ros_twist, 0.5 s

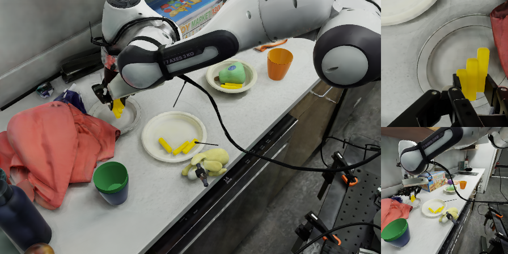R 801 112 58, 21 6 -98, 45 88 15, 32. Camera 247 611 802, 34 -55 -77, -86 -52 -1

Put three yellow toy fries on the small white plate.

twist: {linear: {x: 0.020, y: 0.005, z: -0.027}, angular: {x: 0.00, y: -0.02, z: -0.02}}
gripper: {position: 0.000}
